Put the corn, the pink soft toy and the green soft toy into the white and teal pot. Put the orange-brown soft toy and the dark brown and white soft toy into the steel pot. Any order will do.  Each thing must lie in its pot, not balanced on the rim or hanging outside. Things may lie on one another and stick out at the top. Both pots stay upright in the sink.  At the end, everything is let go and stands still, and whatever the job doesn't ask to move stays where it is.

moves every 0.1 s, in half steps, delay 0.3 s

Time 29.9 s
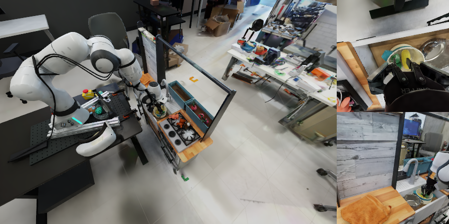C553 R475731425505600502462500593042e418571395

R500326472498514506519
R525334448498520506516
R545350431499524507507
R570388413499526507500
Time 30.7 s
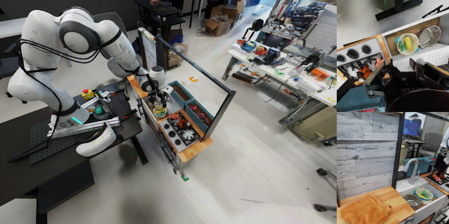C553 R488693414507600501476501597061e411544385

R595510451502510504500
R565520478502504504500
R538526498
R519524511
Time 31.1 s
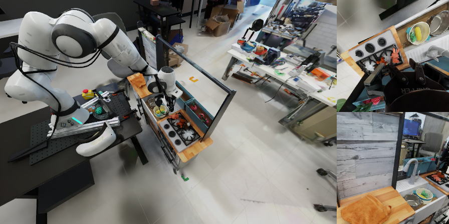C553 R503685398507600499487502599061e413544378

R510520516
R507514514
R507512511
R506510508
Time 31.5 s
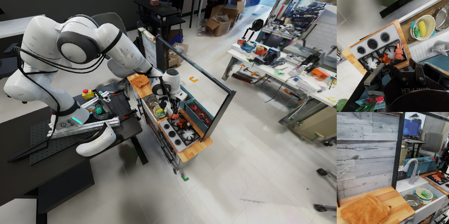C553 R509687395507600500488501599061e415548376

R505508504
R503506500
hold
hold
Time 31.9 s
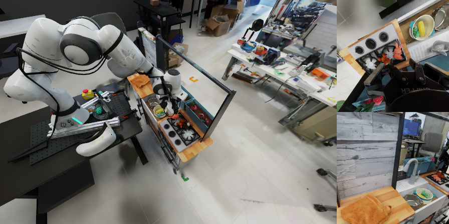C553 R509688396505600500487501599061e416550377

hold
R497496500
R497496500
hold
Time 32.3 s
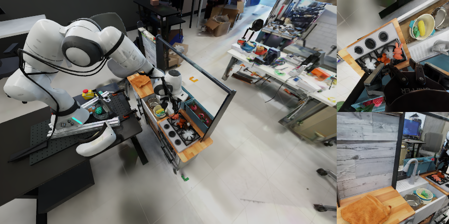C553 R510689396505600500488500599061e417551376

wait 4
R498526499
R498556499
R500588497
R505610497
R515606497
R521592497
R525572495499500494500
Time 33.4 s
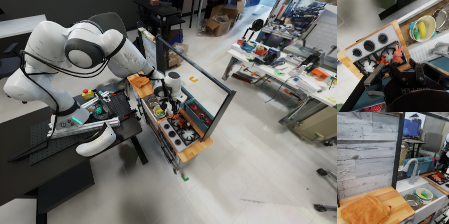C553 R507694396503600500488500599061e418554376

R527558496499500494500
R527540496498500493500
R524528496498500493500
R521518497498498493500
